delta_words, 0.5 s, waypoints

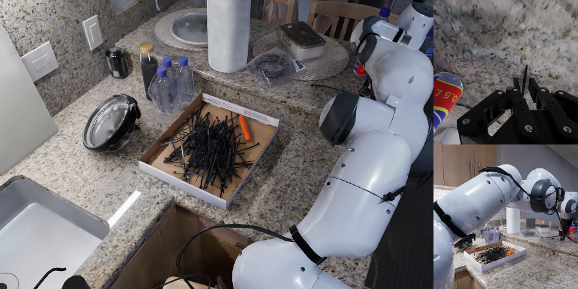R 491 731 964, -13 96 24, -47 16 -87, 20. Camera 871, 0 71 70, 100 0 0

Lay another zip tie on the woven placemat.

R left 36 up 43 near 10 tipnear 1 cw 3 close 1
